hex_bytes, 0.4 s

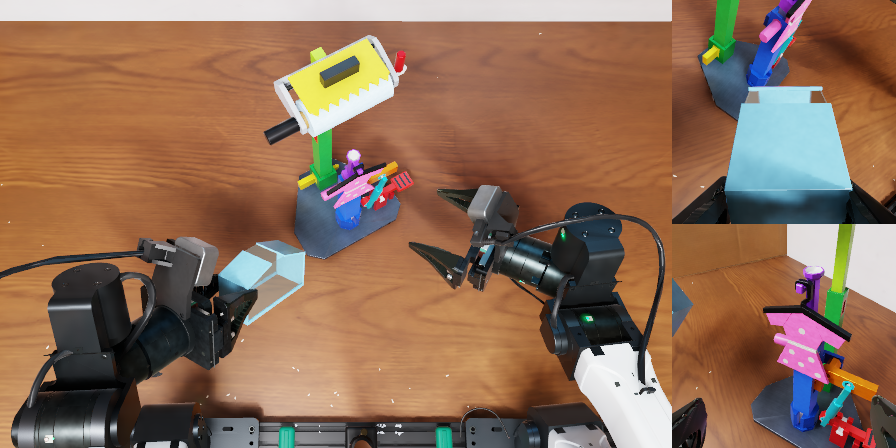R 121 675 241, -86 22 47, 48 1 87, 76. L -121 648 146, 56 59 58, 83 -34 -45, 46. Camera 909, 0 94 33, 100 0 0

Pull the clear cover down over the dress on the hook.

7F47F68098058017F62E39A78FA8576B3A34A8EFFF
